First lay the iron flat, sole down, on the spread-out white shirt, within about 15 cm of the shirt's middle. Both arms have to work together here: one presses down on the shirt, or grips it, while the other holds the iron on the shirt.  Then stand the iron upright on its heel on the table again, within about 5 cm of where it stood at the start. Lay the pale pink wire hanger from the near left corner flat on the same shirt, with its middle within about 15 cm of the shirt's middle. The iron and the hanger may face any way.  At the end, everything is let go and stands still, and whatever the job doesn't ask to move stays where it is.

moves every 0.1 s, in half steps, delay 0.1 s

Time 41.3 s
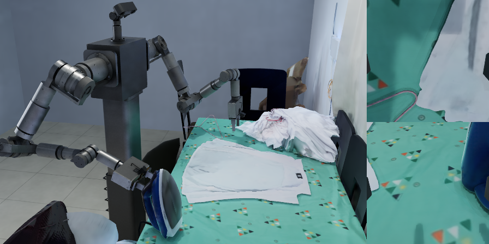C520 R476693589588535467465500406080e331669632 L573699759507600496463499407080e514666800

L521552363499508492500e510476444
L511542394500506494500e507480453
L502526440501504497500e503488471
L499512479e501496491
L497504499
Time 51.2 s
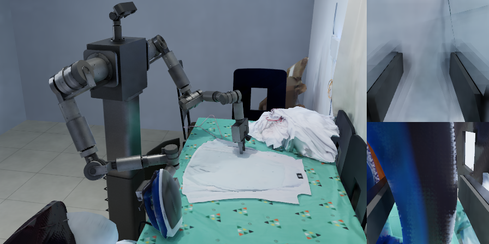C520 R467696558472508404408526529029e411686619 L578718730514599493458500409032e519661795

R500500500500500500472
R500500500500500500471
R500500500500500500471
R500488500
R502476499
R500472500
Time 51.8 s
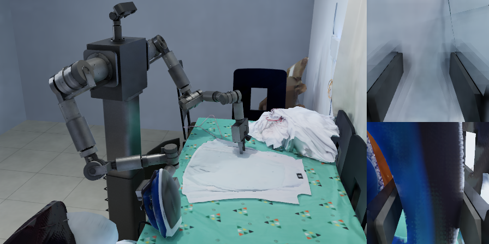C520 R467695558472509405407523530029e411686619 L578718730514599493458500409032e519661795

R500470500
R502470499
R501470497
R501474497
R500474500
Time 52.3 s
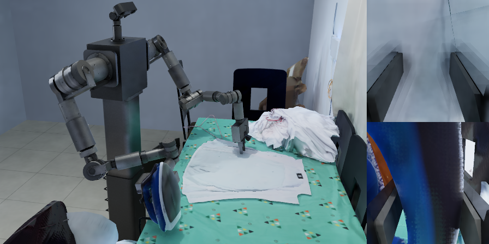C520 R467688558472509405407524530029e411686617 L578718730514599493458500409032e519661795

R500472500
R502470499
R502470499
R502470499
R499470498
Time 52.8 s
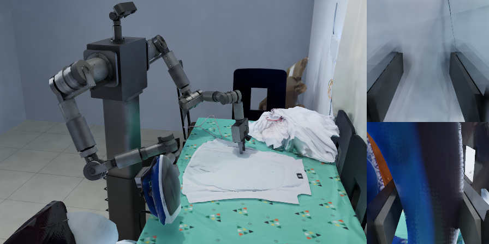C520 R467682558472509405407523530029e412686616 L578718730514599493458500409032e519661795

R499470498
R502476499
R502488499
R500496500
hold
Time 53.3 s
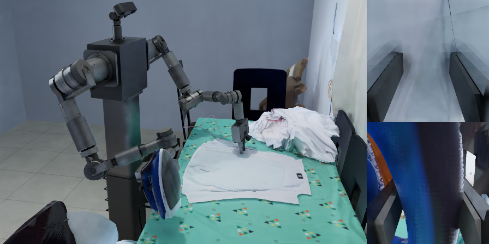C520 R467676558472509405408524530029e413685616 L578718730514599493458500409032e519661795

hold
hold
hold
R508500504501496502490e501500502
R527504522506488511490e503502514
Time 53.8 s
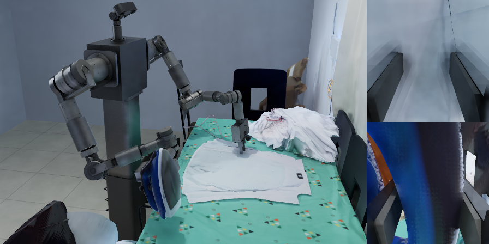C520 R467676558472509404407524529029e414685617 L578718730514599493458500409032e519661795

R550510546510478522490e509504531
R572514570513468531490e512504545
R588516592513462538490e515502554
R596512610512456540490e516500562
R597506625510452541490e515500565
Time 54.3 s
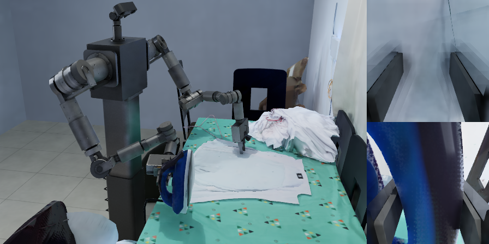C520 R487679577499515401400490500029e416686627 L578718730514599493458500409032e519661795

R594502634505452538490e513498567
R587496637503454537490e513496566
R574492631501456534490e511494560
R561486612498462524490e507494549
R541488585496472518490e504494537
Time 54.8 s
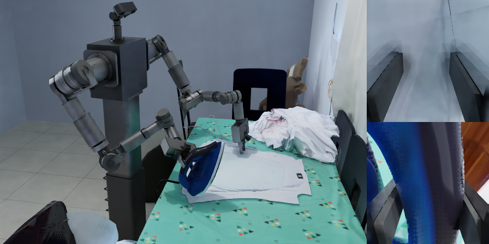C520 R507678607531521407416461463029e418685640 L578718730514599493458500409032e519661795

R523492553498484511490e504496524
R507498521499494503490e503498509
R502500506
hold
hold
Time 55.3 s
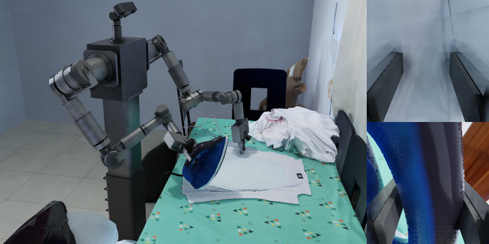C520 R512677617539522411423455455029e419684645 L578718730514599493458500409032e519661795

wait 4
R506500504499498503490e503498501
R523498517495490510490e507498502
R542498536489478517490e509496501
R560498555485468522490e511496500
R570500573478462529490e515494501
R578498589470456530490e519494500
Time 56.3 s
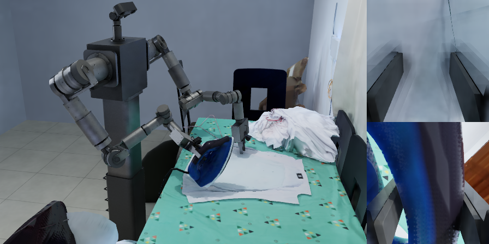C520 R525677628555520419445436446029e421684645 L578718730514599493458500409032e519661795

R581500603466452531490e519492500
R577504610463450532490e522492501
R573504616459450529490e521492499
R563508618456452526490e523490500
R552510617457454524490e522490501
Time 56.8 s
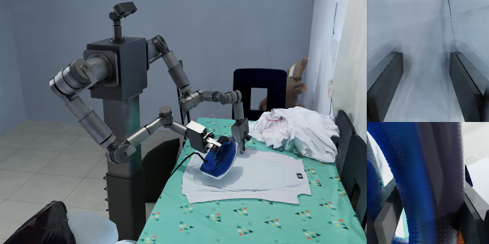C520 R545679658583516446492408461029e426682645 L578718730514599493458500409032e519661795

R543510608460458518490e520492502
R532510595463464515490e517492500
R521510577468472511490e515492501
R514506559477480506490e511494502
R508504533485488505490e507496502
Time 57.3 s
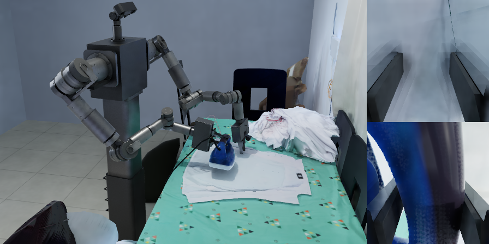C520 R553682682594515470513401491029e430680644 L578718730514599493458500409032e519661795

R504500511494496502490e502498499
hold
hold
hold
hold
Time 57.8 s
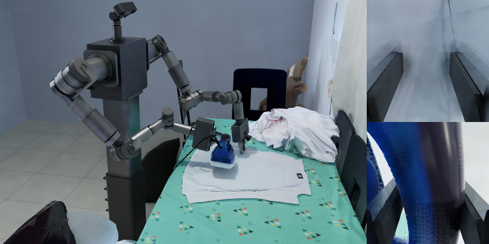C520 R554682684594515471514401494029e431680645 L578718730514599493458500409032e519661795

hold
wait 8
R500510500
R500518500
R498520501
R498518501e477508514
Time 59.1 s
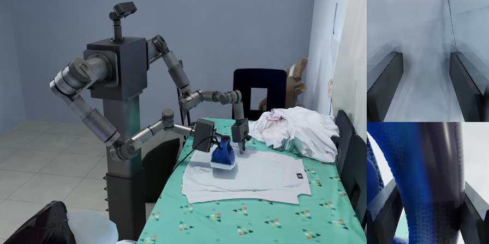C520 R554685684595515471514401494029e430680645 L578718730514599493458500409032e519661795

R500516500e474510518
R496518499
R498512501
R500510500
R500510500
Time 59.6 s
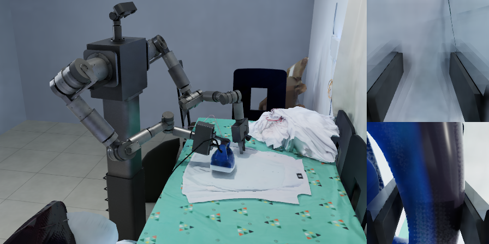C520 R554688684594515471514401494029e427681648 L578718730514599493458500409032e519661795

R498510501e485504512
R498510501e481506513
R498512501
R500508500
R500506500
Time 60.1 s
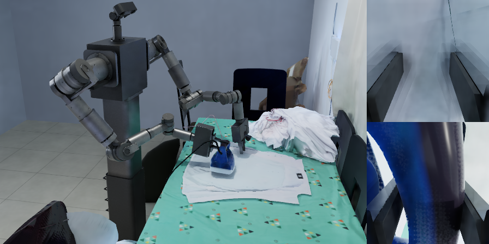C520 R554690684595515471514401494029e425682649 L578718730514599493458500409032e519661795

R500508500
R498508501
R498508501
R500508500
R500508500e487504507
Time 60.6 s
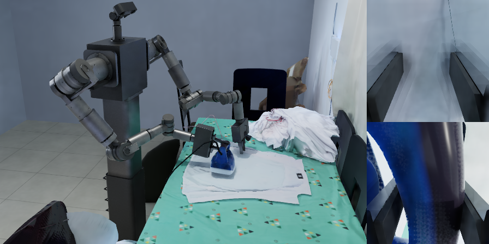C520 R554691684595514471514401495029e425682649 L578718730514599493458500409032e519661795

R500508500e486504509
R497512499
R497510499
R498508501
R500506500
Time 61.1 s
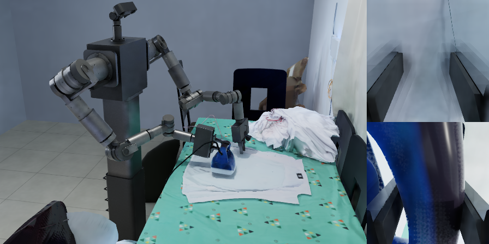C520 R554691684595513471513401495029e424682651 L578718730514599493458500409032e519661795

R499504498
R497504499
R498504501
R498504501
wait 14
R500488500 L499490503
R500476500 L499478503
R501472497 L500474500
R501474497 L502478499
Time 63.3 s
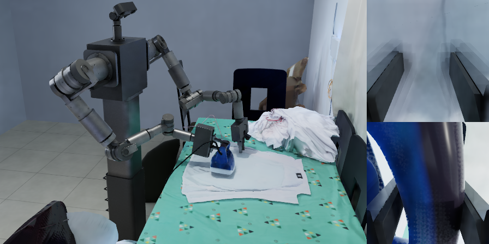C520 R553690684595515471514401494029e424682651 L577716730513599494458500409032e520660795

R502470499 L501474497
R502468499 L501472497
R502466499 L501472497
R502470499 L502474499
R502482499 L502486499
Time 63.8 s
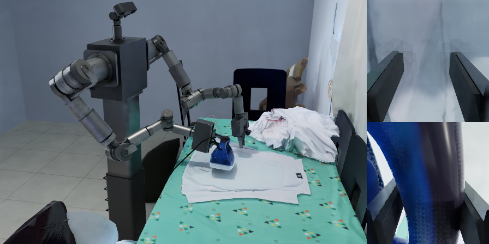C520 R553683684594516471514401494029e424682651 L577709731513599495458500409032e521659795

R502490499e507498491
R502494499e507500491
R504494499
R502494499
R502494499
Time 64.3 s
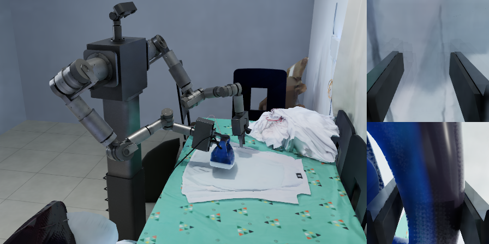C520 R553683684594516471514401494029e425681650 L577708731513599494458500409032e522658795

hold
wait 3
R501498497e499500496
R502496487504502499490e497502499
R501494474511508496490e496502501
R501492461517514494490e497500503
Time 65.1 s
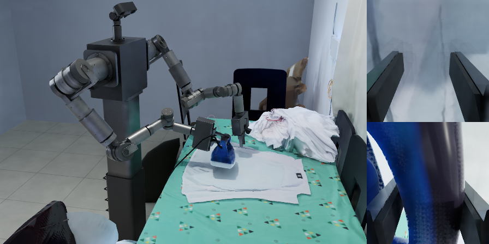C520 R554682682594515470513401491029e425681650 L577708731513599494458500409032e522658795

R503488448520516491490e496500506
R503488435524520489490e494500506
R499490424528524488490e494500508
R495488415531528485490e493500511
R490490406533530484490e493500511
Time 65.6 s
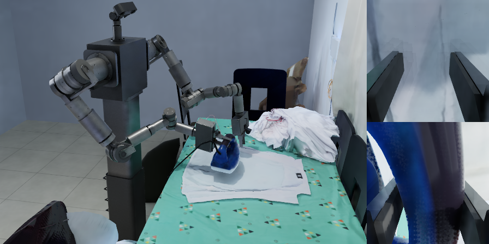C520 R554678662587513453496406466029e423681652 L577708731513599494458500409032e522658795

R485492397534532482490e491500510
R478494389534536477490e491500512
R469498384536538475490e491500512
R462502380535538473490e489500512
R453506374534540471490e491500510
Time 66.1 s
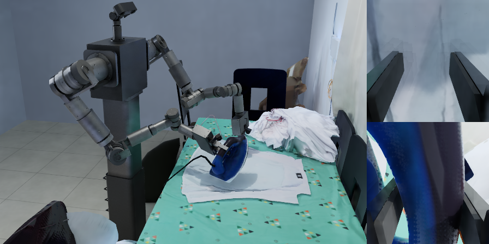C520 R548676635572514432465423446029e422681655 L577708731513599494458500409032e522658795

R443510376531542468490e491498512
R435512377528544467490e491498512
R426516382526544465490e493498511
R419518385521544465490e493498509
R412520389520544465490e493498509
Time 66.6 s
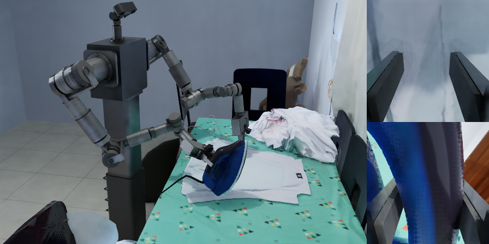C520 R528678599541515410420459456029e419681658 L577708731513599494458500409032e522658795

R404520396514544463490e493498509
R401520406511542464490e493498509
R400522415507542466490e492498507
R399520423503540467490e494498506
R402518433502536470490e492500507
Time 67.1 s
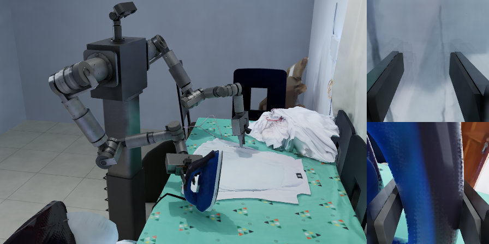C520 R504682576511514402401490488029e417681659 L577708731513599494458500409032e522658795

R402516439498534471490e493500505
R405514449495532474490e493500505
R413514459496530476490e495500504
R422510466495526479490e497500503
R431506472491522482490e494500502
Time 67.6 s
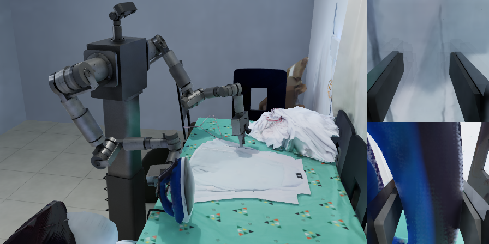C520 R479685562484512402403515518029e416680661 L577708731513599494458500409032e522658795

R441506478493518486490e494500502
R454506484494514489490e496500501
R467504491495510491490e496500501
R481502494498506494490e498500501
R493500498e498500501
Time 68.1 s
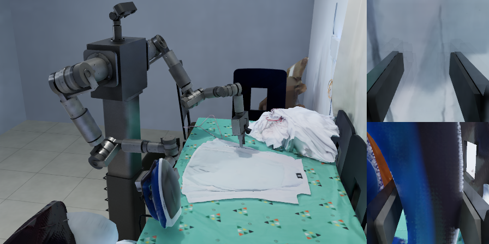C520 R466686558472508404408526529029e415680661 L577708731513599494458500409032e522658795

R499500498
hold
hold
hold
hold
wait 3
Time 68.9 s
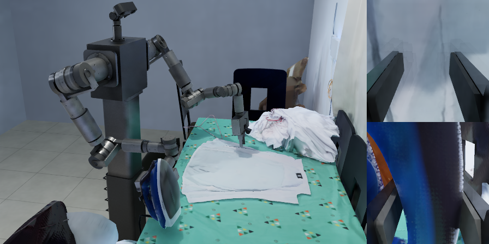C520 R466686558471509405409527530029e415680661 L577708731513599494458500409032e521659795

L505496507499494498500e496506501
L516488526497474497500e486514503
L527478558494450496500e474526505
L533476599492430494500e460538508
L524480634490410495500e448546508
L506490674492394496500e439550509
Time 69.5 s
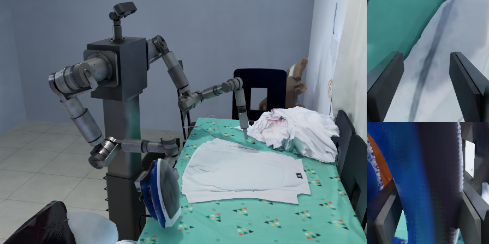C520 R466686558471509405409527530029e415680661 L585702753521598499512496401032e514665796

L478500707495382498500e432550507
L440514719498376501500e430548506
L405520718501376504500e430542506
L380522695505386507500e435534502
L373520657506402506500e443528501
